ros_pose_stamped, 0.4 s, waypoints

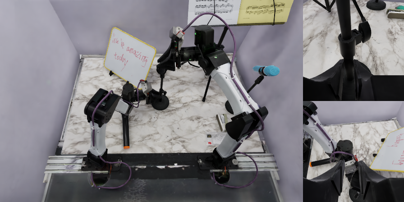R 340 0 395, 9 98 -18, 100 -9 0, 24. L 364 -10 95, 23 -97 -1, -97 -23 0, 16. Camera -165 35 949, 50 0 -87, -1 -100 -1
right_pose: {position: {x: 0.3403, y: 0.0001, z: 0.3954}, orientation: {x: -0.568, y: -0.515, z: -0.474, w: 0.433}}
right_gripper: {position: 0.0237}
left_pose: {position: {x: 0.3637, y: -0.0096, z: 0.0955}, orientation: {x: 0.558, y: -0.442, z: 0.552, w: 0.435}}
left_gripper: {position: 0.0156}

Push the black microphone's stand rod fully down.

right_pose: {position: {x: 0.3421, y: 0.0001, z: 0.3921}, orientation: {x: -0.570, y: -0.515, z: -0.473, w: 0.431}}
right_gripper: {position: 0.0238}
left_pose: {position: {x: 0.3499, y: -0.0069, z: 0.0692}, orientation: {x: 0.592, y: -0.435, z: 0.505, w: 0.453}}
left_gripper: {position: 0.0000}
